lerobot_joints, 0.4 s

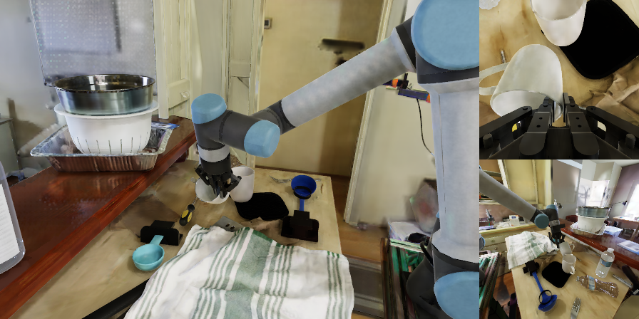R joints -197 -73 108 -132 -113 85, 556 -131 105, -1 -41 -91, -97 22 -9, 9. Camera 370 631 520, 16 -91 -38, -98 -19 4
{"j1.pos": -197.0, "j2.pos": -73.0, "j3.pos": 108.4, "j4.pos": -132.3, "j5.pos": -113.1, "j6.pos": 85.2, "grip.pos": 11}

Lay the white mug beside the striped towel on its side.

{"j1.pos": -192.6, "j2.pos": -69.5, "j3.pos": 112.9, "j4.pos": -140.6, "j5.pos": -128.4, "j6.pos": 65.8, "grip.pos": 0}
